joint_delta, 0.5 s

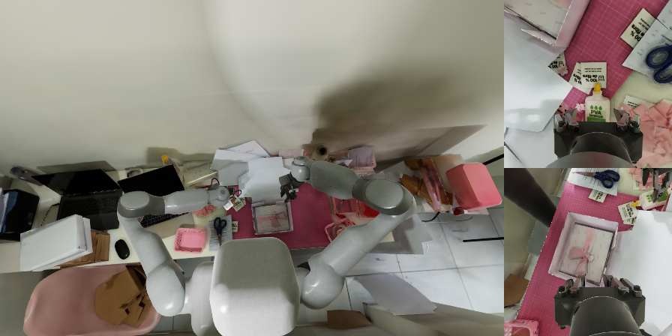R joints 68 47 -125 107 46 -11 -53, 368 -211 193, -17 16 -97, 94 33 -10, 36. L joints -23 -57 89 -102 16 22 50, 447 85 63, 25 -8 -96, -54 82 -21, 76. Camera 69 -42 1364, 38 -2 -92, -8 -100 -1

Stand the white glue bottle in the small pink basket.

R500500500500500500500501 L543470511569511487468469
